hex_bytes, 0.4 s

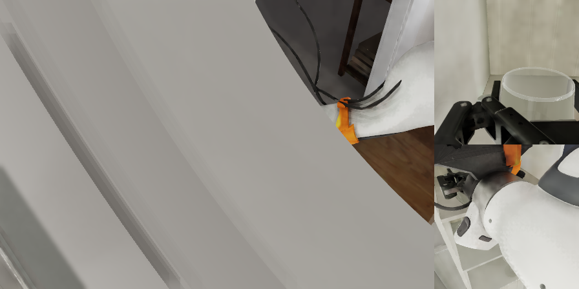R -167 591 689, -65 6 76, 76 0 65, 75. Camera 931, 0 77 63, 100 0 0

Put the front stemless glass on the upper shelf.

7FC80D80680080980199A
